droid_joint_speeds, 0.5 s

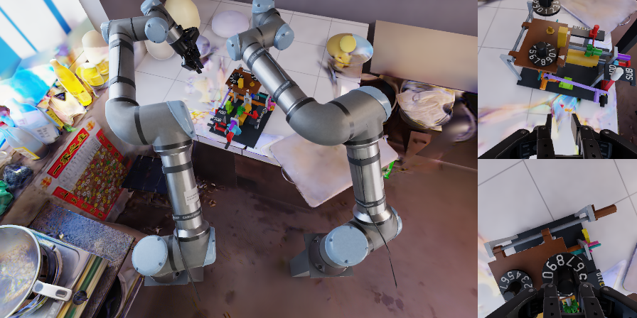R joints -64 -130 -50 -89 90 -287, 750 -91 231, 1 0 -100, -73 -68 -1, 23. L joints -82 -139 -35 -107 64 117, 789 172 233, -12 -46 -88, -96 27 -1, 30. Camera -122 18 1068, 47 0 -89, -4 -100 -2

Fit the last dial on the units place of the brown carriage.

[0.00, -0.01, 0.01, -0.02, 0.00, 0.01, 1.00, 0.00, 0.00, 0.00, 0.00, 0.00, 0.00, 0.66]
